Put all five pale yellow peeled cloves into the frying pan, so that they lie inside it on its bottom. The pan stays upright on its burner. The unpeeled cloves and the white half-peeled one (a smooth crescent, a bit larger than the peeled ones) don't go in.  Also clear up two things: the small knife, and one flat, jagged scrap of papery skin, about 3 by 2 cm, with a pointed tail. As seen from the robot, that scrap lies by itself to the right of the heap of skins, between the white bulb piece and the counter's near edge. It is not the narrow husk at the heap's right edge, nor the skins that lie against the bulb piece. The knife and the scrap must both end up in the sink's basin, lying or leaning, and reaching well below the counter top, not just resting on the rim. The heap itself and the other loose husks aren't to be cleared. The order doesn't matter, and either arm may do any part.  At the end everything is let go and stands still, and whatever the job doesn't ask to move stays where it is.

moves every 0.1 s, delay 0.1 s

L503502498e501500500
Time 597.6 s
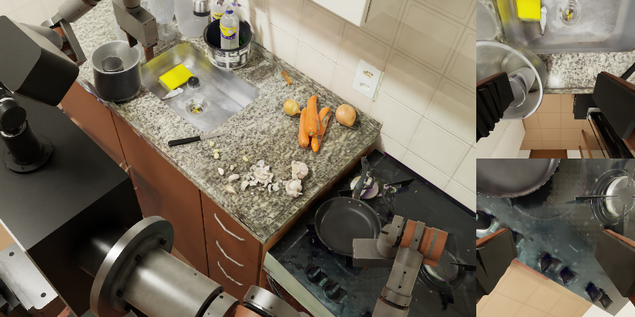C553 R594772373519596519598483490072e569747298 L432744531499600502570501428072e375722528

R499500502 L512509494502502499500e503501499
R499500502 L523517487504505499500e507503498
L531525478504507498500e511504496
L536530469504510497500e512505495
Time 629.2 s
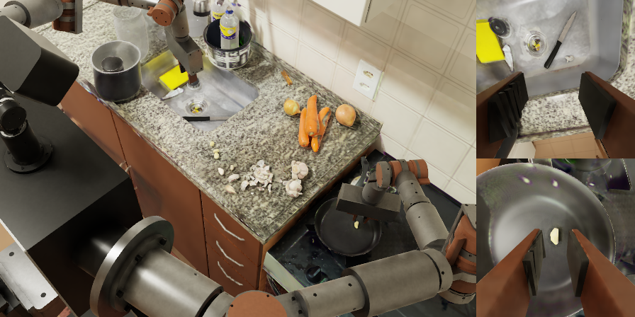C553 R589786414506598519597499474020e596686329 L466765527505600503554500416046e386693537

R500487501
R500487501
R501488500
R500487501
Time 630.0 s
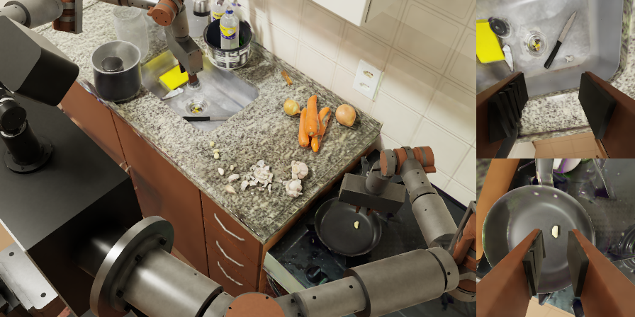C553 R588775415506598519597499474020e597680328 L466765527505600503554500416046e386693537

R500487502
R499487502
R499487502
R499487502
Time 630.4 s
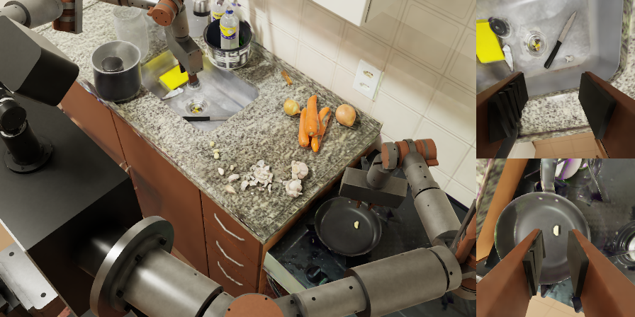C553 R588770415506598519597499474020e597677328 L466765527505600503554500416046e386693537

R498488502
R499493502
R500498501
hold
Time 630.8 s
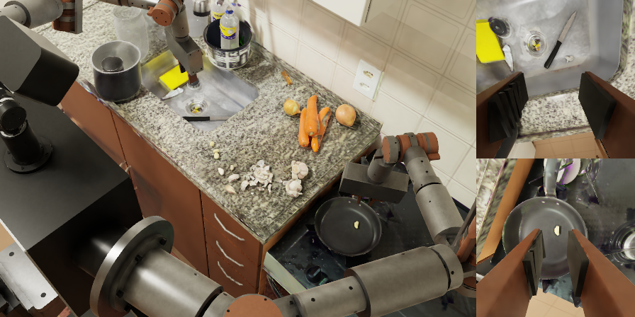C553 R588766416506598519597499474020e597676328 L466765527505600503554500416046e386693537

hold
R495502505500498500500e498504505
R481506519500493498500e492513520
R460513536499488496500e483525539
R439518548500485496500e471537553
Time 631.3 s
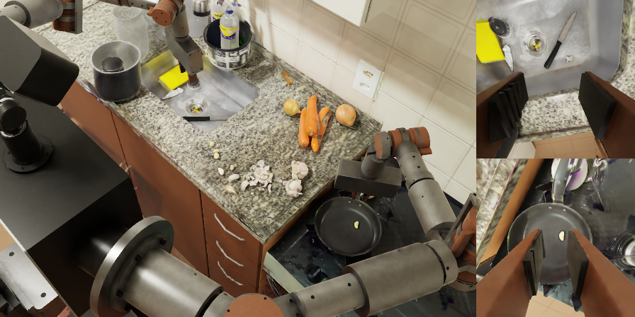C553 R582767422507598520598496481020e594680334 L466765527505600503554500416046e386693537

R419521554501484497500e459547558
R404522552500485499500e446553559
R394520545500487501500e435555553
R391516535500489503500e429552543
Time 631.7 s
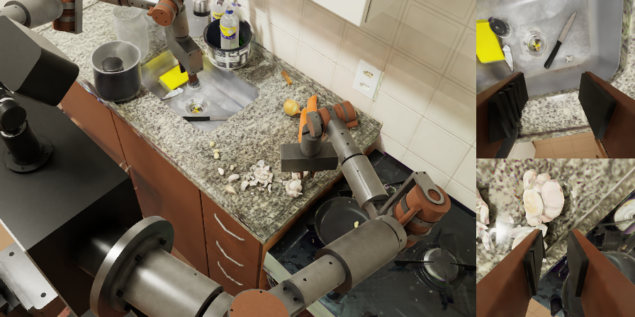C553 R547775444507597522600492504020e575699357 L466765527505600503554500416046e386693537

R397512524500492505500e429545533
R411508513499495506500e436535522
R431505506498497505500e449524514
R459502502498499504500e468513507
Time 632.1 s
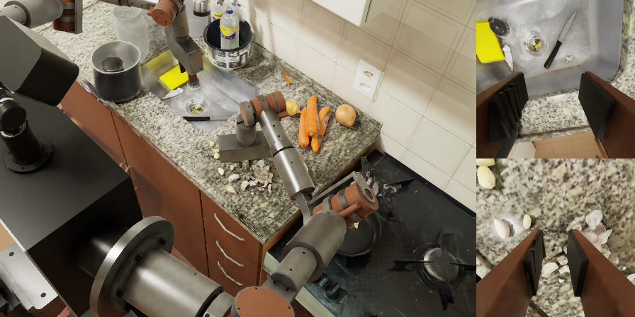C553 R507779453500598522599497514020e548716371 L466765527505600503554500416046e386693537

R484500500e488505502
R497501500
hold
hold
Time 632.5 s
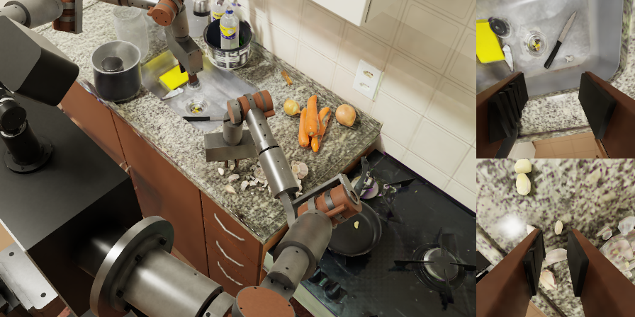C553 R501780454497598520599500514020e541719373 L466765527505600503554500416046e386693537

hold
R500502503501499500506
R501505507500498500506
R501507507
R500508506
R500509505500499500500
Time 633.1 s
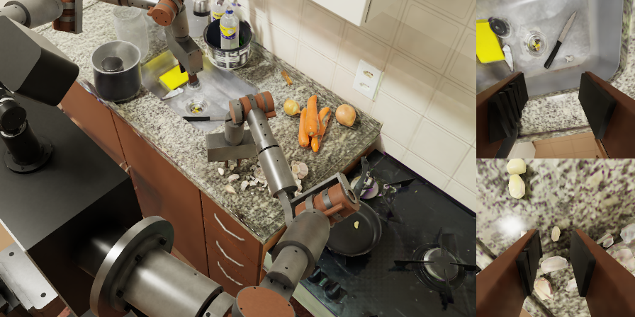C553 R501782456497598520599500516026e540719373 L466765527505600503554500416046e386693537

R500510504
R500509502
R499510500
R500510500
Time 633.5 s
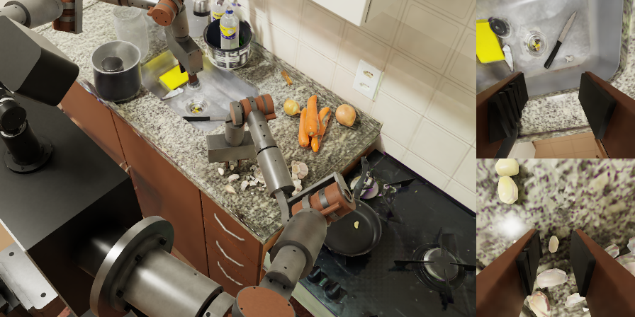C553 R501786458497598520599500517026e538719374 L466765527505600503554500416046e386693537

R500508500
R500505500
R500504500
R500502500500500500480
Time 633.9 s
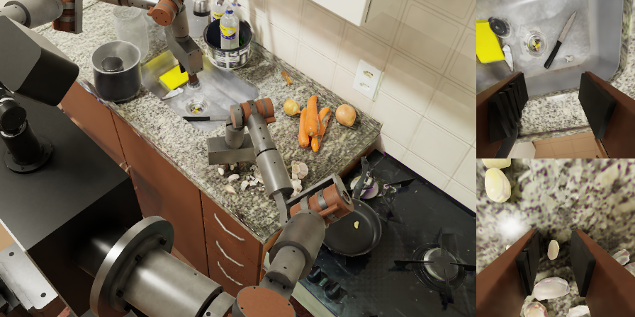C553 R501789458496598520599500516026e538720373 L466765527505600503554500416046e386693537

R500500500500500500480
hold
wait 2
R500494500
R500489500
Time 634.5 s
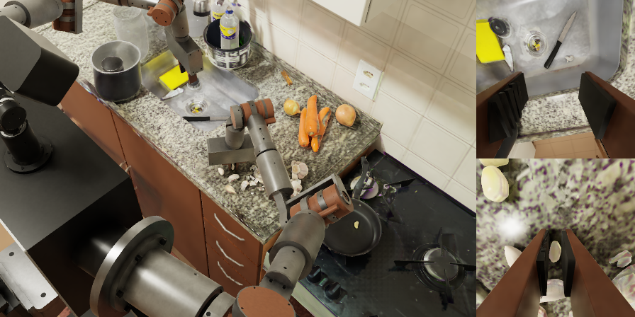C553 R501789458496598520599500516010e538720373 L466765527505600503554500416046e386693537

R500487500
R501486500
R501486500
R501486499
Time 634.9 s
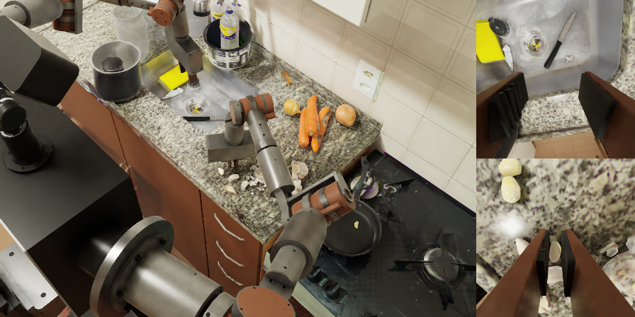C553 R501784457497598520599500517010e539718374 L466765527505600503554500416046e386693537

R503487498e509492501
R504488497e510492500
R503493499
R501498500
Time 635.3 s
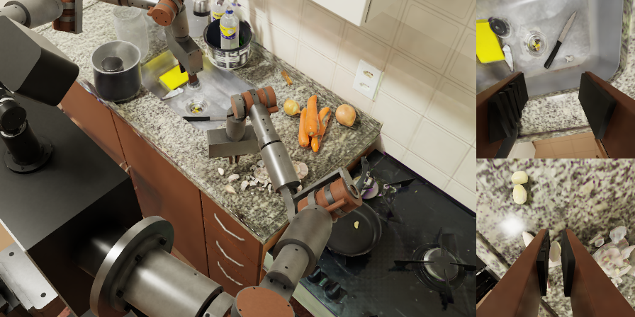C553 R502779457496598520599500517010e541716374 L466765527505600503554500416046e386693537

hold
hold
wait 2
R505500501501501499491e504499499
R520499503503503497491e516494496
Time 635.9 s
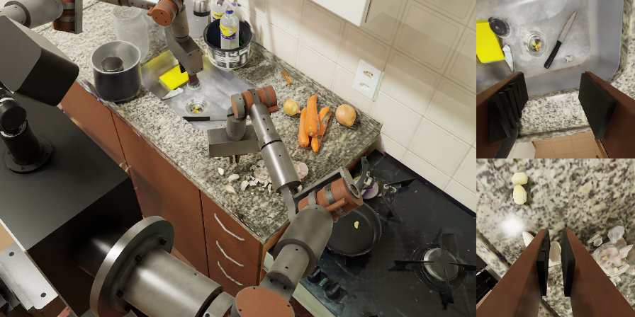C553 R503778457497598520599500516010e543715374 L466765527505600503554500416046e386693537

R539497503506506495504e531488491
R556496500507509494500e544481486
R569497493508511494490e553474479
R578497484508513494491e558467472
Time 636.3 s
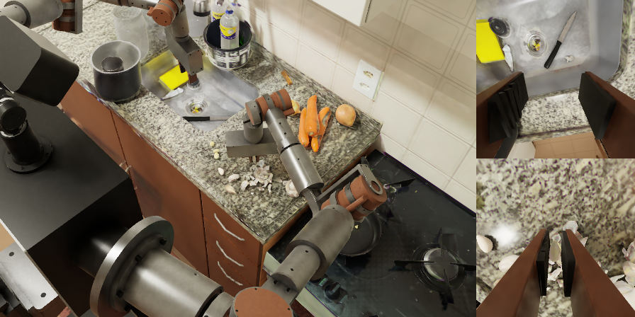C553 R521777457506595529600493505010e557709369 L466765527505600503554500416046e386693537

R584498472506515495504e559461465
R585500460504517497500e556458458
R582501448503519500490e552456452
R575502439502519503491e545457447
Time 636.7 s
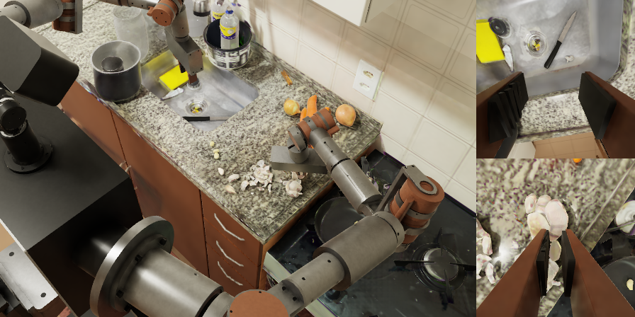C553 R555777443518592535597489479010e581693353 L466765527505600503554500416046e386693537

R566503434500520504504e537460446
R554503435500520505500e527466450
R540503442500517505490e520472455
R525502455500513504491e512480467
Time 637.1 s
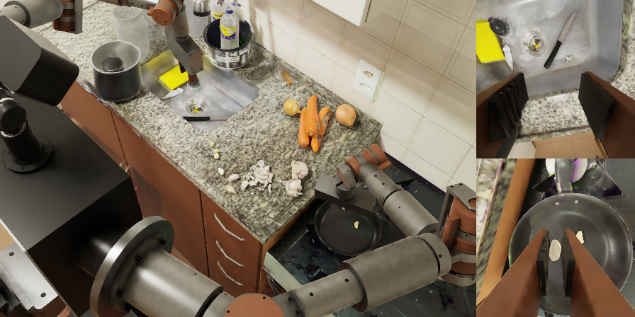C553 R580779416520593530587497451010e596678333 L466765527505600503554500416046e386693537

R515501473500508503504e507488480
R506500491e502496493
R501499499500500500490
hold
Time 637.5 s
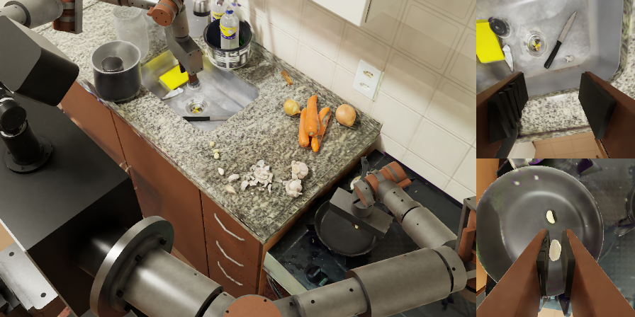C553 R585780406520594528582500443010e599673324 L466765527505600503554500416046e386693537

R500500500500500500504
hold
R502505499500500500490
R503509497
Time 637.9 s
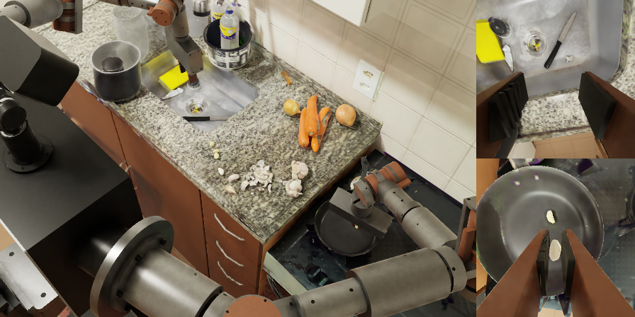C553 R585780406519594528582500443010e599673324 L466765527505600503554500416046e386693537

R502511497500500500504
R502512498
R502512498499500500490
R501512498
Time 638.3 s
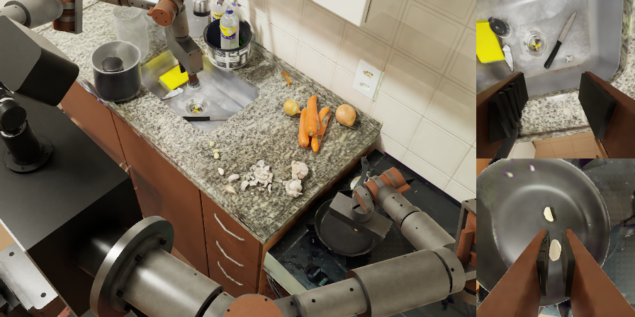C553 R586784405519594528582500443010e599675324 L466765527505600503554500416046e386693537

R500512499500500500504
R500512498
R500512499500500500490
R500512500
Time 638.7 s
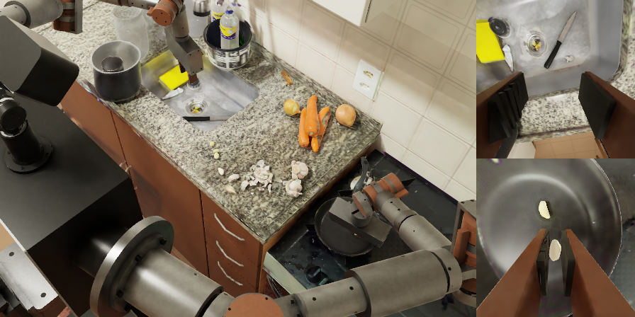C553 R586789405519594528582500443010e598678325 L466765527505600503554500416046e386693537

R499512499500500500504
R499513499
R500509499500500500514
R500504499500500500510
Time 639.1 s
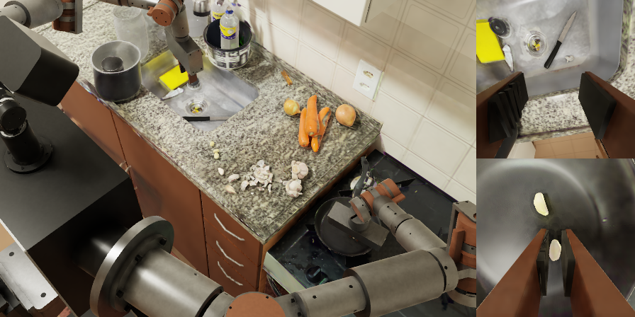C553 R586794405520594528582500443014e598680326 L466765527505600503554500416046e386693537

R500496500
R500490500
R500488500
R500488501
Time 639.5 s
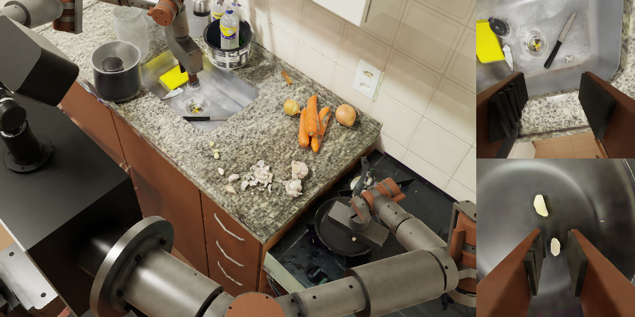C553 R586792405520594528582500443020e598680326 L466765527505600503554500416046e386693537

R500488501
R500488500
R500489501
R499489501
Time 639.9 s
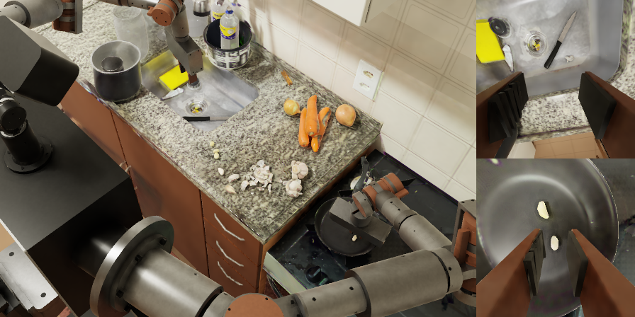C553 R586788404520594528582500443020e599677325 L466765527505600503554500416046e386693537

R498488502500500500505
R498488503500500500505
R498489503500500500507
R498489503500500500505
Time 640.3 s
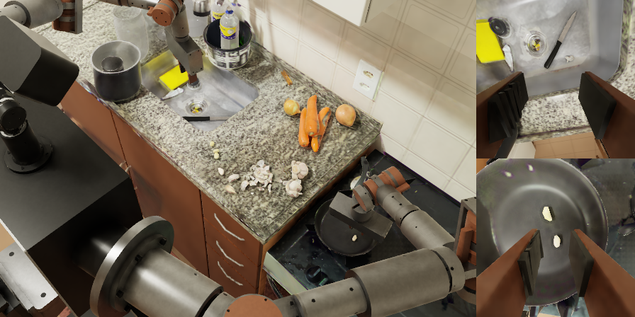C553 R586783405520594528582499443026e599674324 L466765527505600503554500416046e386693537

R499493502
hold
hold
hold
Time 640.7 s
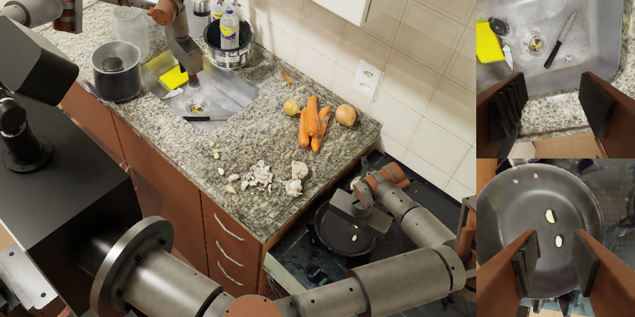C553 R585780406520594528582499443030e598673325 L466765527505600503554500416046e386693537

R498500507500498499500e499502505
R492498526502495497500e495508517
R481496549504490495500e489515532
R468494569505486494500e481523545
R454493582506485494500e472531554
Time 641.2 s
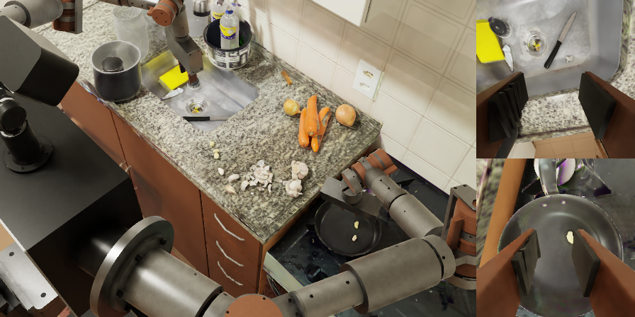C553 R580778421522591534588496453030e594678335 L466765527505600503554500416046e386693537

R438493588507484495500e461537559
R423493586506485496500e450541560
R412494577505487498500e439543557
R404497565503488500500e431542550
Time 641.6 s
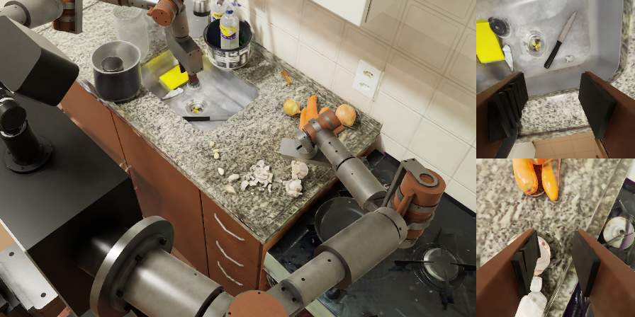C553 R553774459521586547596492473030e576693358 L466765527505600503554500416046e386693537

R401502549500490502500e425539543
R402506533498493505500e424533533
R408509519495494505500e426527524
R416510507494494505500e432520517
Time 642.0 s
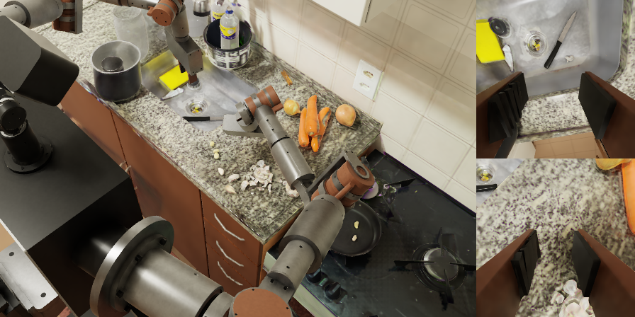C553 R514775478512586549599494487030e546708376 L466765527505600503554500416046e386693537

R428510498494495506500e445514510
R445508494494496505500e458508505
R467505495496497503500e475504503
R487502498e491502501
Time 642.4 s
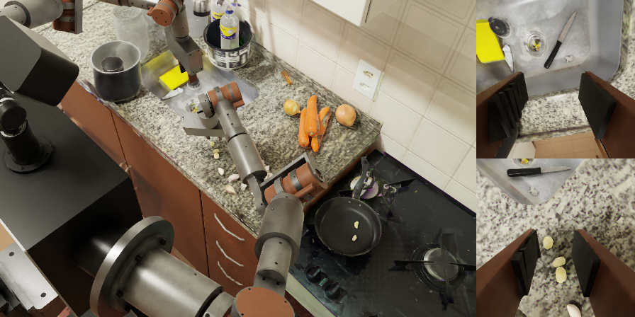C553 R486778478503591542600500494030e524714380 L466765527505600503554500416046e386693537

hold
hold
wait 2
R501504503499497500500
R502508507497495500500
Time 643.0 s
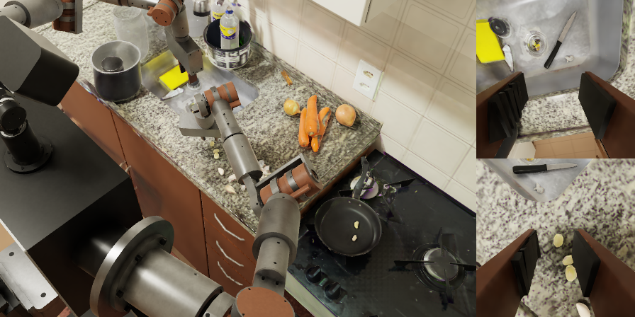C553 R485779478502591541600500496030e522714381 L466765527505600503554500416046e386693537

R502510506497496500500
R501510504498496500500
R500511502
R500512501
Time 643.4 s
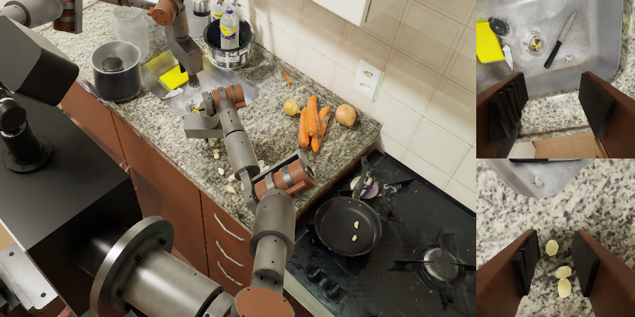C553 R486784480500593538600499502030e519712382 L466765527505600503554500416046e386693537

R500510500
R500508500
R500506500
R500504499
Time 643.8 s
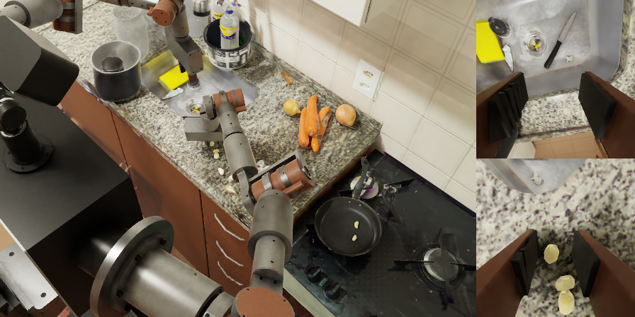C553 R486788480499593538600500503030e517712382 L466765527505600503554500416046e386693537

R499501500500500500479
R500500500500500500479
R500500500500500500495
hold
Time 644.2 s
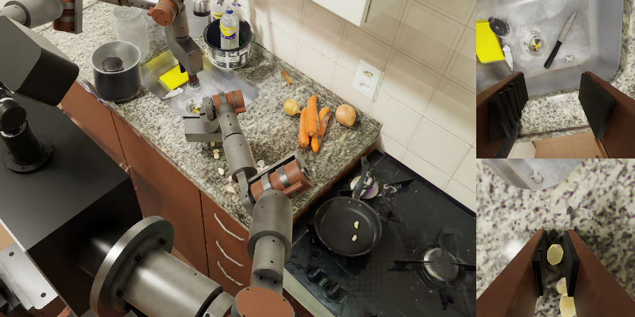C553 R486789480499593537600500503013e517712382 L466765527505600503554500416046e386693537

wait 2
R500494500500500500505
R500489500
R501487500
R501487500
R501487500
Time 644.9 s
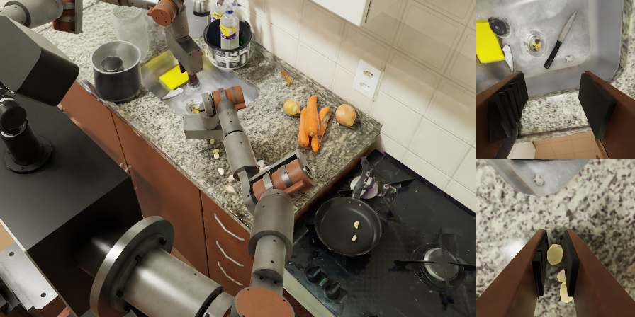C553 R486784480499593537600500503013e518712382 L466765527505600503554500416046e386693537

R501487499
R503488498
R504488496
R502493498
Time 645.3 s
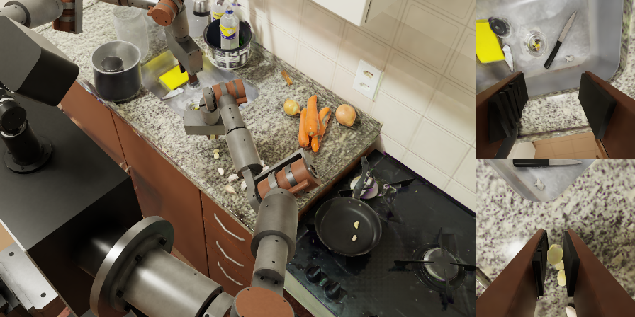C553 R487779479499593537600500502013e521711382 L466765527505600503554500416046e386693537

hold
hold
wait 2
R506499501e505499500
R521496504503502499500e517497498
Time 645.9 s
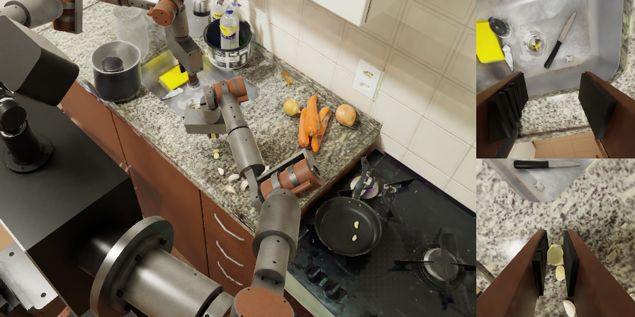C553 R487777479499593537600500503013e524711382 L466765527505600503554500416046e386693537

R541493506506505497500e534494496
R560491504506508496500e547488493
R572490498506509496500e558482488
R581493488506509496500e566476481
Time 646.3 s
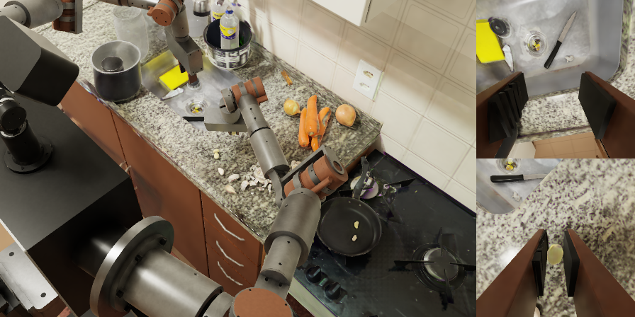C553 R506775480506590544600497493013e539707379 L466765527505600503554500416046e386693537

R588498474503511497500e570470474
R591502459500513498500e569465467
R591506445498514500500e566462459
R587511432496516502500e559461454
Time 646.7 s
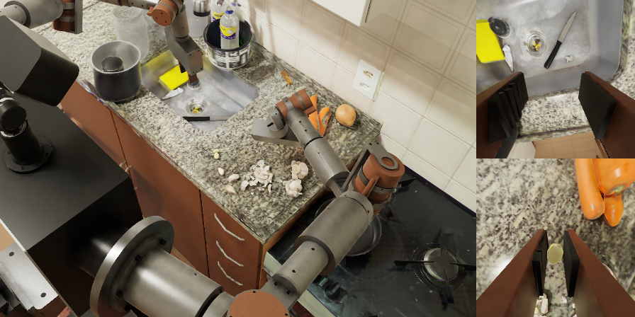C553 R542775466515588545597496475013e567694367 L466765527505600503554500416046e386693537

R578512424494518504500e550462452
R565511424493517505500e540466454
R551509431494516504500e530472459
R537506446496513503500e520480468
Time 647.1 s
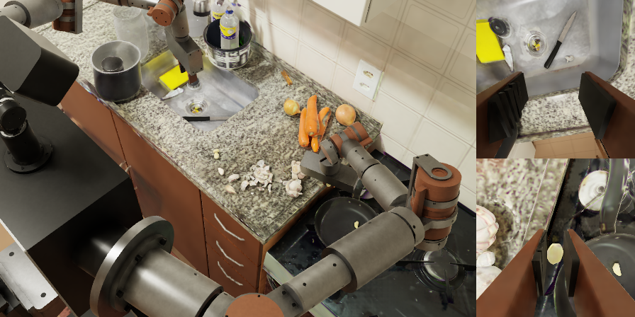C553 R573780435519593533587499451013e587680348 L466765527505600503554500416046e386693537

R520503468498508502500e511488480
R508501488499503501500e504496493
R502500498
hold
